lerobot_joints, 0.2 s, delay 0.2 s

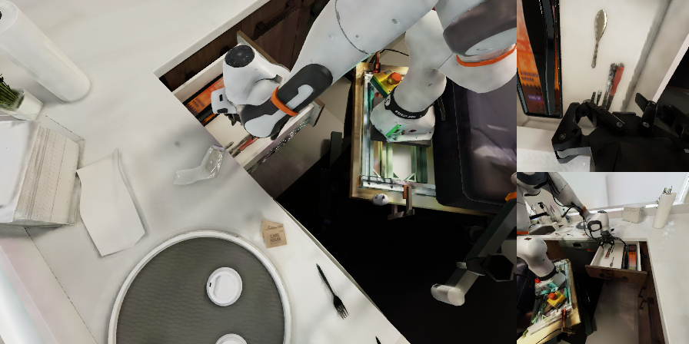R joints 52 27 -35 -130 36 151 -74, 513 135 -62, 2 5 -100, -88 48 1, 87. Camera 405 522 737, 4 -29 -96, -99 -15 0
{"j1.pos": 51.9, "j2.pos": 26.9, "j3.pos": -35.2, "j4.pos": -130.3, "j5.pos": 36.1, "j6.pos": 150.9, "j7.pos": -73.5, "grip.pos": 99}

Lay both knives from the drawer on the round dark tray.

{"j1.pos": 49.1, "j2.pos": 32.4, "j3.pos": -31.2, "j4.pos": -128.5, "j5.pos": 43.0, "j6.pos": 154.4, "j7.pos": -70.1, "grip.pos": 100}
